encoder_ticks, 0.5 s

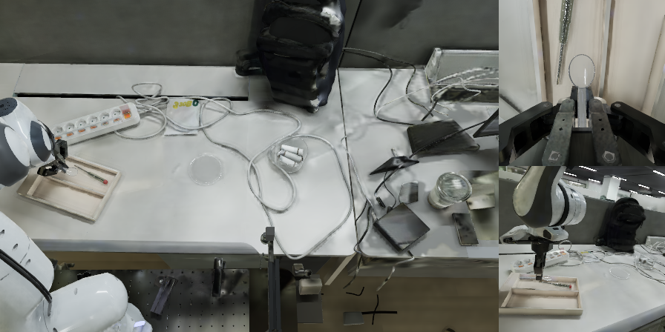R joints 25 26 2 -128 1 155 133, 480 249 65, -1 1 -100, -95 30 1, 12. Camera -40 -352 1150, 44 -1 -90, 0 -100 1
2335,2343,2071,590,2059,3810,3563,12

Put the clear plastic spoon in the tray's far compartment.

2351,2412,2056,630,2054,3837,3589,0
